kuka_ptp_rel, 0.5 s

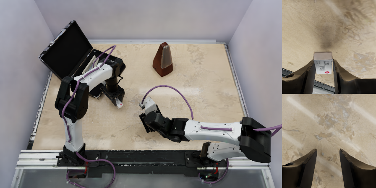R joints 70 73 37 -10 28 22, 173 -32 87, 65 41 -64, 57 -82 5, 46. L joints -26 115 86 -68 -1 -68, 286 135 50, -11 7 -99, 66 -74 -13, 31. Camera -157 6 955, 48 0 -88, 0 -100 0

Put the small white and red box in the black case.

R: PTP_REL {A1 0.08, A2 0.08, A3 0.10, A4 -0.03, A5 0.19, A6 0.25}
R: GRIP(46.1)
L: PTP_REL {A1 10.37, A2 1.10, A3 5.74, A4 -4.74, A5 0.00, A6 1.58}
L: GRIP(26.8)
